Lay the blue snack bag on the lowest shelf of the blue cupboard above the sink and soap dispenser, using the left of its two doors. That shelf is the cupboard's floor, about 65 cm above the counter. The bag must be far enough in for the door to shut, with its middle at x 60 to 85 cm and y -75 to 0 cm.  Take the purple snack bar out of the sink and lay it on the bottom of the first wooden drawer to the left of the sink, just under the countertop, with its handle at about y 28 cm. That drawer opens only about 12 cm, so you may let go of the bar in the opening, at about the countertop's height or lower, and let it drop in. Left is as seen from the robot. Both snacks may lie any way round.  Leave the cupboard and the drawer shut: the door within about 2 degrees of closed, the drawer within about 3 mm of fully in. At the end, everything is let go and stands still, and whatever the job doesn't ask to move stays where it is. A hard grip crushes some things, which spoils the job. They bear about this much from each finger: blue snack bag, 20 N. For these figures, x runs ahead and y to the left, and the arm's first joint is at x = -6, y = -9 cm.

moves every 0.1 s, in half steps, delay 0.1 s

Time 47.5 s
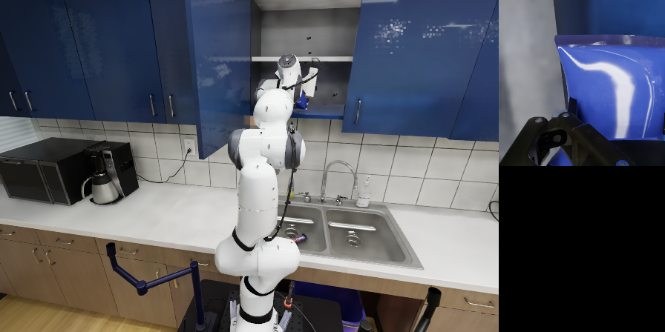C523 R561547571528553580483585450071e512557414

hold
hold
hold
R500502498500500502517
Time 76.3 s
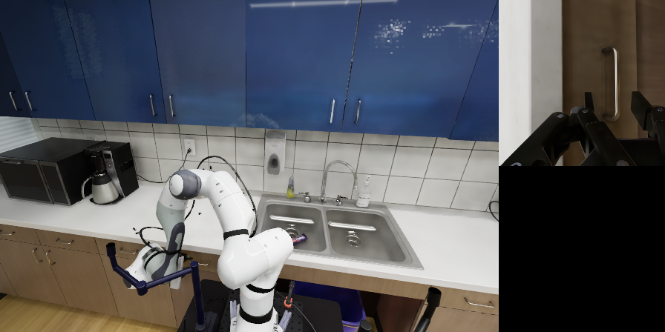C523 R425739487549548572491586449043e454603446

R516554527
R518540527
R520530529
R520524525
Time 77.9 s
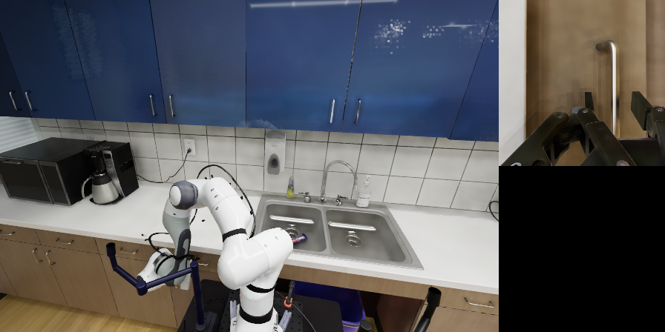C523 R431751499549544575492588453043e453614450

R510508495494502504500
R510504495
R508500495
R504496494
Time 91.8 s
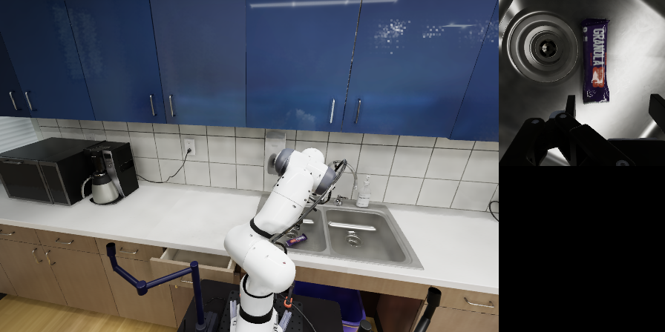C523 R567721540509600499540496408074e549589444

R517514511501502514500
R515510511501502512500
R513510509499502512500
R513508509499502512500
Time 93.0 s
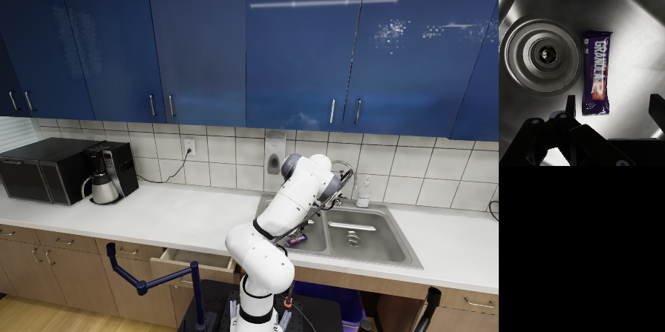C523 R572724542502600499542499409074e555595444

hold
hold
hold
hold
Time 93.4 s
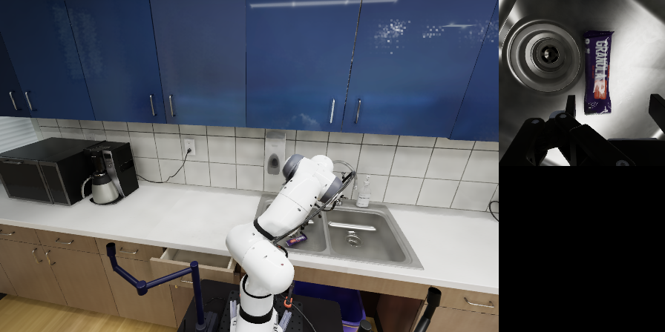C523 R572724542499600500541500409074e556595443

hold
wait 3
R500522500
R498544502
R498572504
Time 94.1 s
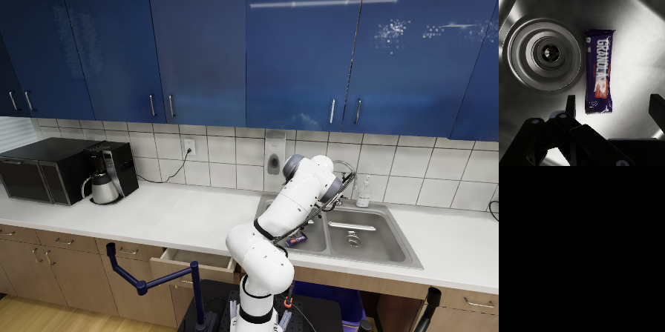C523 R572725542499600500541500409074e556596444

R499590508500498498500
R501596512
R505574514502498494500
R507562516502498494500
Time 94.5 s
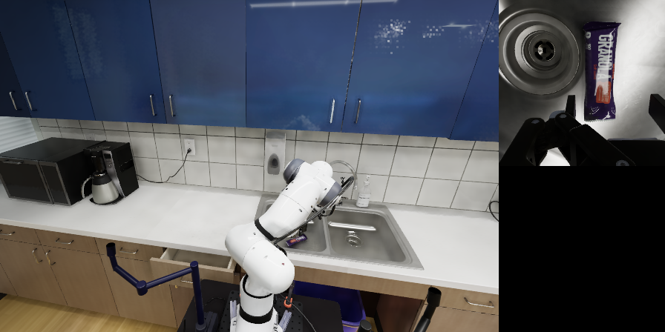C523 R570736541497600498541500409074e557602447

R511550515504498492500
R513544515504500492500
R513540511502500492500
R511536511502500494500
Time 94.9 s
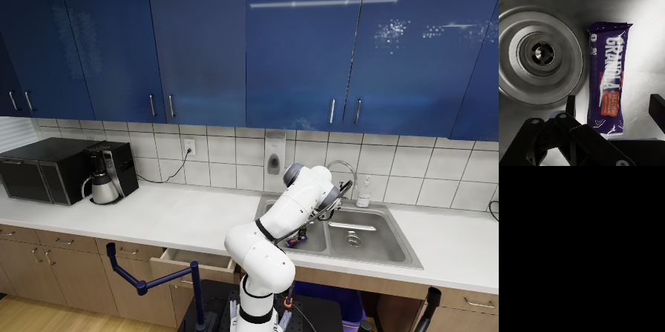C523 R570743542497600498542500409074e558607449

R509532511502500494500
R509530511502500492500
R509528509502500492500
R509528509502500492500
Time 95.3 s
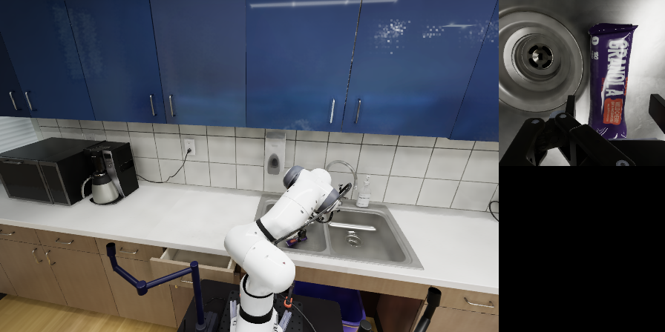C523 R570747542497600498541500409074e558610450

R509524509504500492500
R509518509504500494500
R510512507502500494500
R510508507502500494500
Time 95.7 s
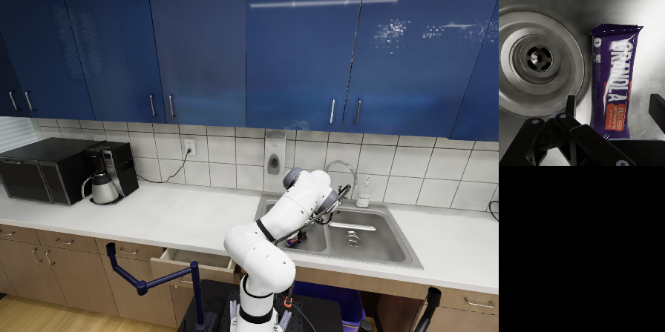C523 R570750542497600498542500409074e558612451

R510506507502500492500
R508506504502500494500
R506506504502500494500
R504506502
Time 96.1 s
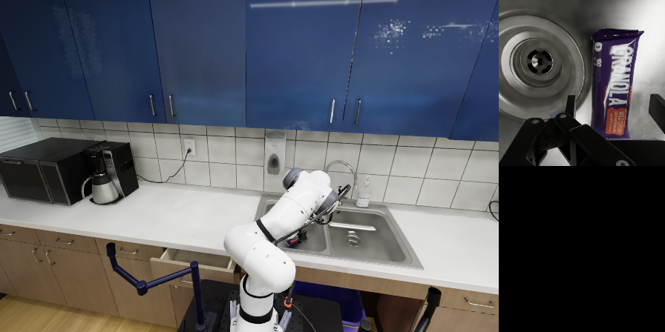C523 R571750543498600499542500409074e558612451

R502504502
hold
hold
hold
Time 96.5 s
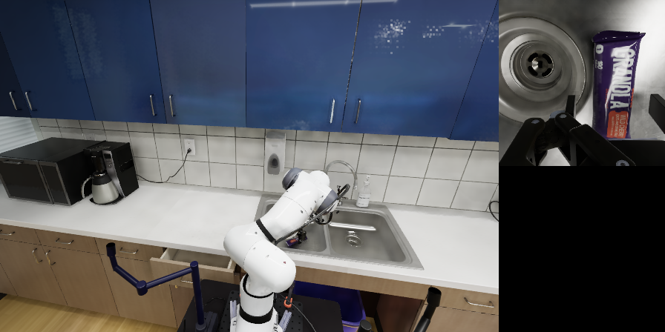C523 R571751543500600500542500409074e557613452

hold
R500498500500500500460
R500498500500500500460
R500498498500500500460
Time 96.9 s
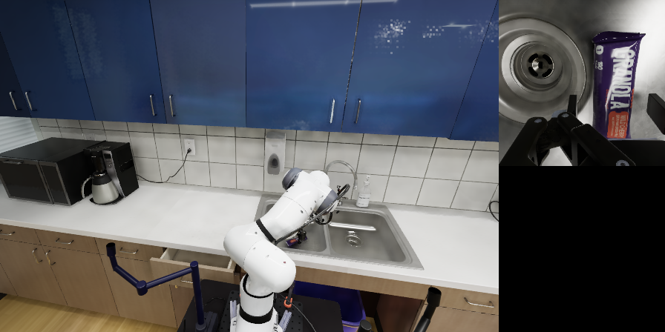C523 R571751543500600500542500409067e557613452

R500500498500500500460
R500500498500500500460
R500500498500500500460
R500500498500500500466
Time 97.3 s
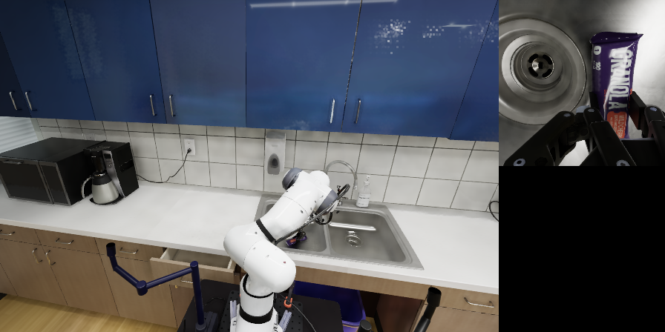C523 R571751543500600500542500409031e557613452

R498500498500500500472
R498500498500500500472
R498500498500500500472
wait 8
R500478498
R500456498
R500414498
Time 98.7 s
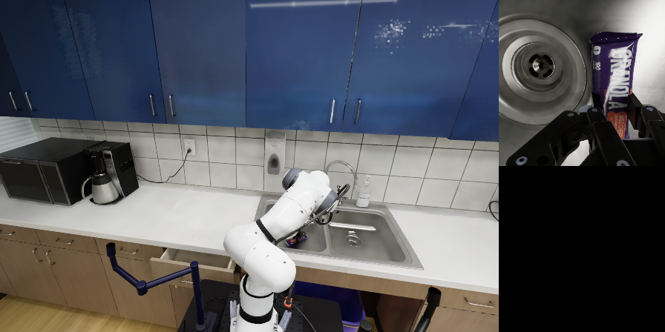C523 R571751543500600500542500409029e557612451

R498376496
R499348492
R497334484
R495332480494500504490
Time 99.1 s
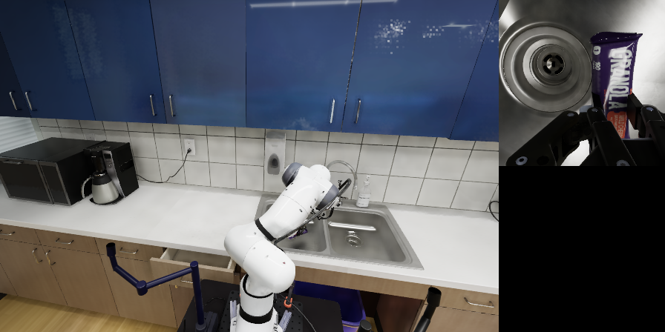C523 R572737546501600502541502409029e556605449

R494336476494498504490
R492382475494496504490
R492428475494496504490
R489466477496496506490
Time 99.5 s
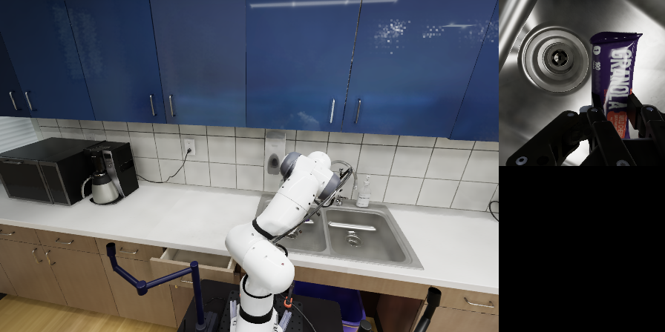C523 R572717546502600502540501408029e553593443

R489488483496496506490
R491490487498496508490
R495486492498496506490
R496484496498496506490
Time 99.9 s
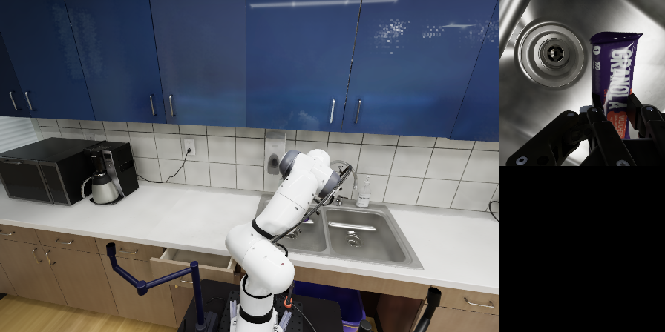C523 R571716544501600500540500408029e553590442

R498486498
R500488500
R500492502
hold
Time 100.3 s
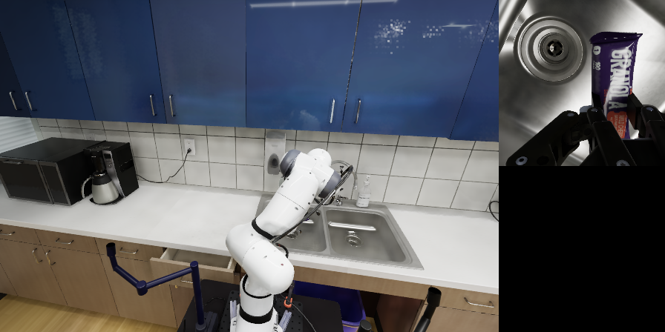C523 R571714543499600499542500409029e553590441

hold
R502502502
R502504502
R502504502
R502502502
R502502502
R502504502
R502504502
R502504502
R502504502
R502504502
R502504502
R500504502
R500504504
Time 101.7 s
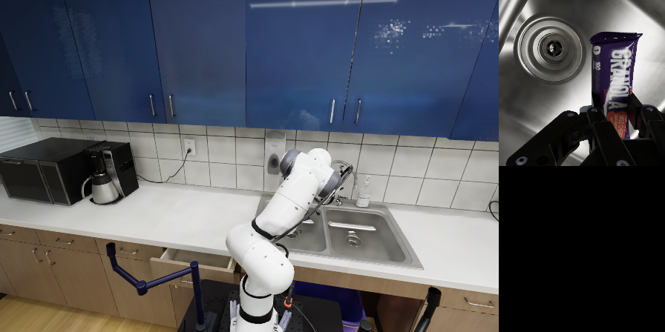C523 R571714543499600499542500409029e553589441

R498502504
R498502504
hold
hold
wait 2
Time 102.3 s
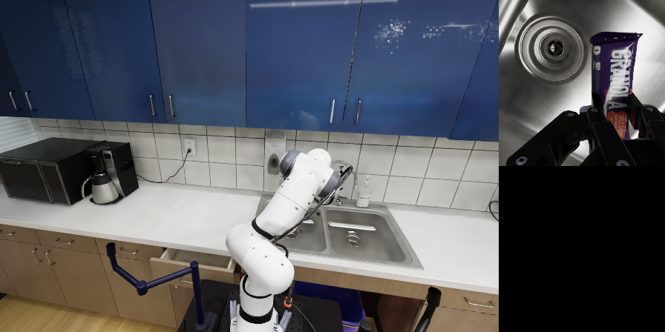C523 R571714543499600499542500409029e552590441

hold
R481486491502504498490
R459474483502510496490
R436460472504514494490
R416448461506518492490
R409440450506518492490
R433448452504516492490
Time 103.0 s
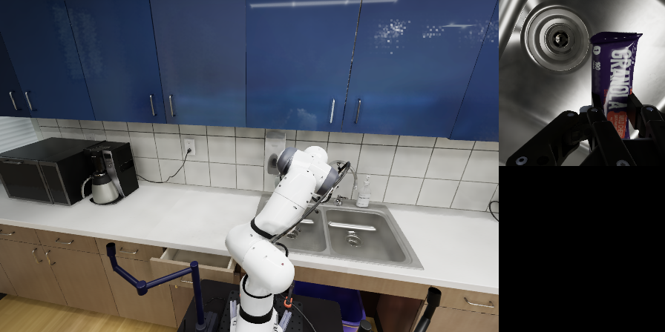C523 R563711543500600501537501407029e549586441

R435454446504516492490
R431460446504516492490
R419464443504518494490
R435470450504514494490
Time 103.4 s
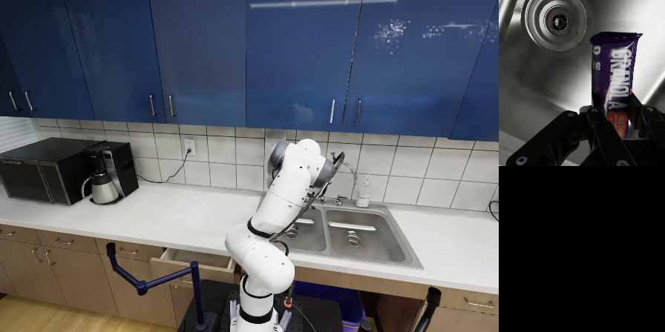C523 R553706539502600502532501405029e543578437

R431472448504514494490
R427476445504514494490
R417478443502516496490
R435480452502512496490
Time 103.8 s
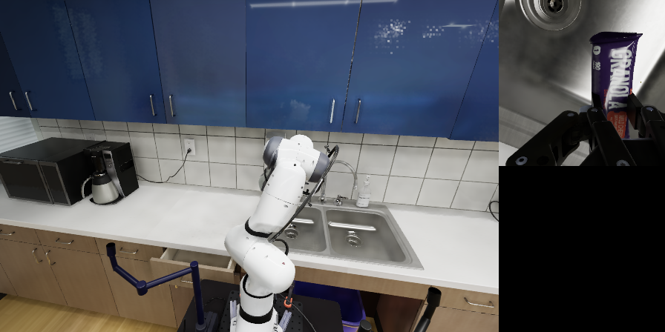C523 R544704535503600502527501404029e538574435

R433482450502512496490
R431484450504514496490
R419488445504516496490
R437488452504512496490
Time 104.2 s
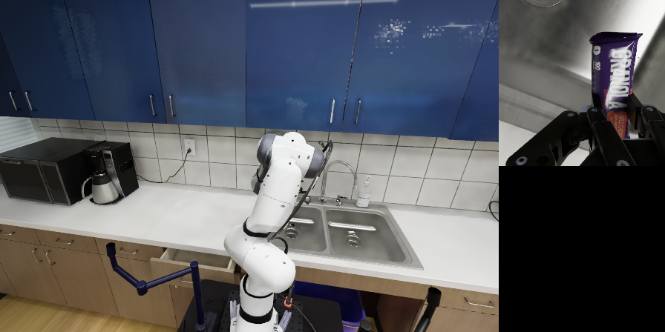C523 R531703530502600501522500402029e533570433

R435488450504512496490
R433488450504512496490
R423488445504514496490
R441488454504512496490
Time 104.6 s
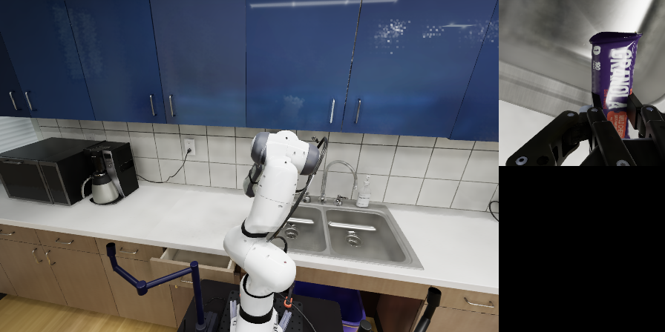C523 R521704525502600500518500402029e528567431

R437488452504512496490
R435488452504514496490
R425490447504514496490
R443490456504512494490
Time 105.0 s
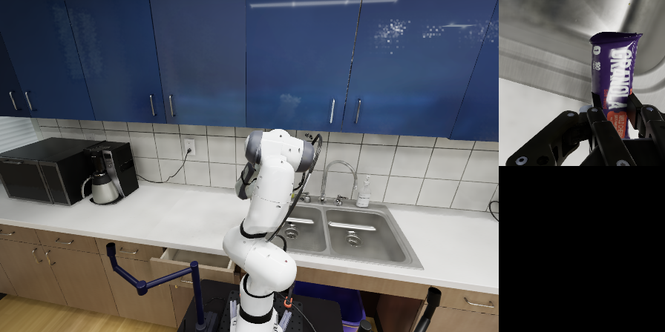C523 R510704520501600500513500401029e523565430

R441488454504512494490
R437488452504512496490
R427490449504514496490
R445490456504512496490
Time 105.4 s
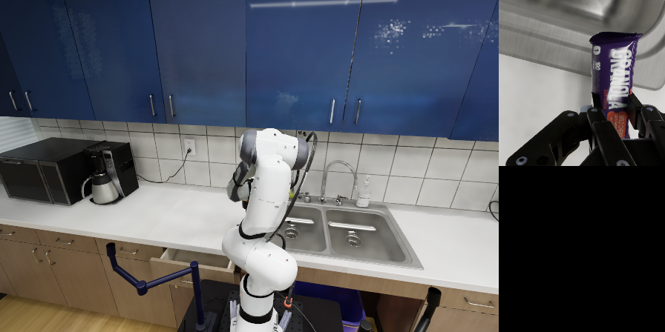C523 R499704516500600499509499400029e519563428

R443490456506512494490
R441490454506512494490
R429492449506514496490
R447490459504512496490
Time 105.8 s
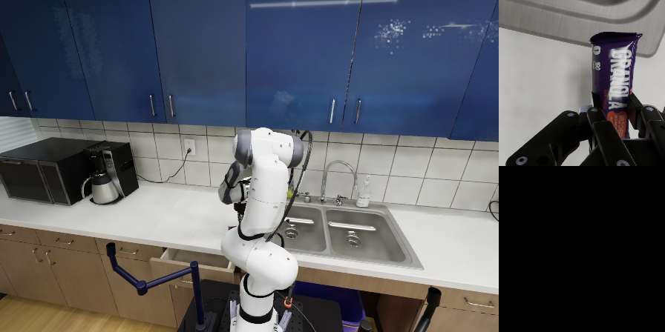C523 R490704512500600499505499400029e515562427

R445490458504512494490
R443490458506514494490
R431492452506514496490
R448492459506512496490
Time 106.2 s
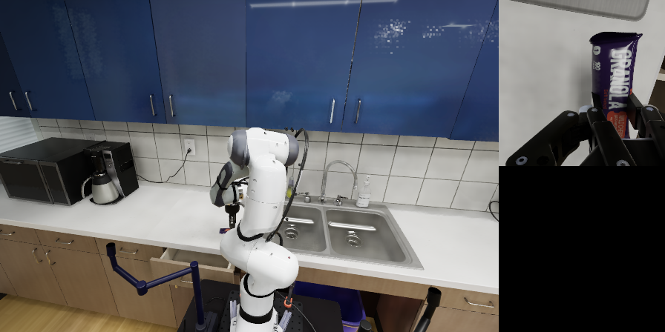C523 R477704506500600498500498400029e511561426

R448492459506512494490
R447492459506512494490
R433494456506514496490
R450494463506512496490
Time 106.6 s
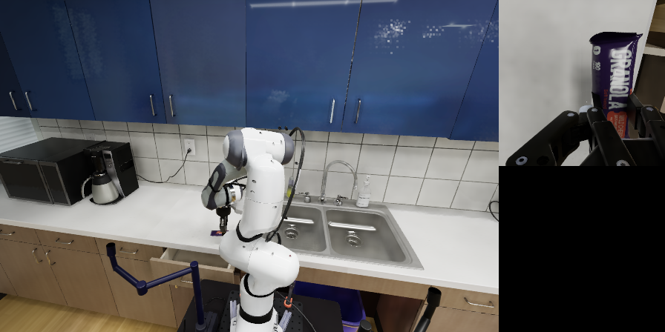C523 R467704501500600498496498400029e507561425

R446494461506512496490
R444494460506512496490
R433494458506514496490
R450494465506512496490
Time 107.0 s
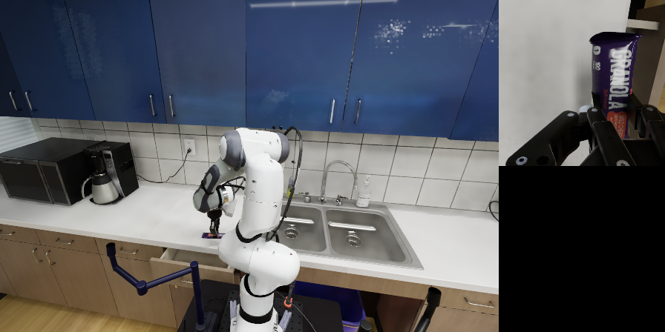C523 R456704496499600498492498400029e504560425

R446502467506512498490
R444510468506512498490
R432516466506512498490
R448516473504508498490
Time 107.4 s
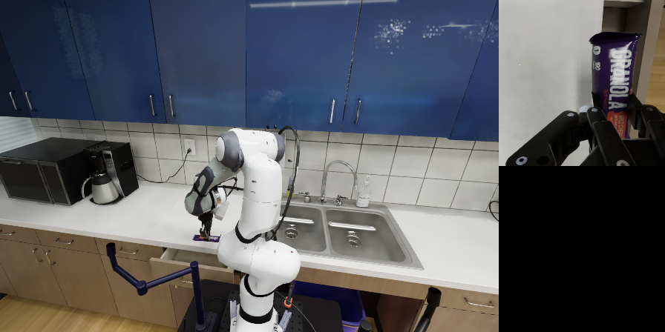C523 R447704491500600498487498401029e502561425

R447534481504508500490
R448550491504508500490
R444564492504508502490
R452556491502506504490
